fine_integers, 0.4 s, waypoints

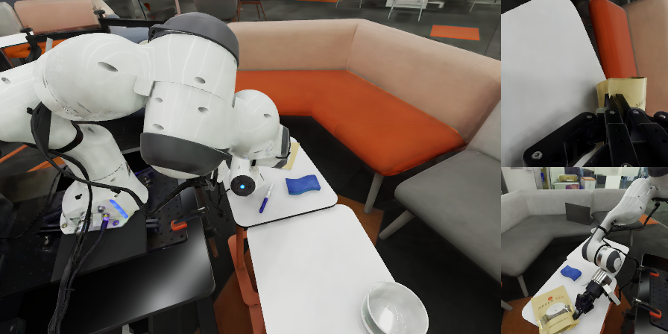R 416 202 41, 26 87 -42, 40 30 86, 6. Camera 218 -551 699, 20 70 -69, 95 -32 -5
41630,20242,4060,-7687,-25316,-16816,634

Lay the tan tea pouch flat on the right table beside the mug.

41482,20111,10145,-7602,-25339,-16842,0
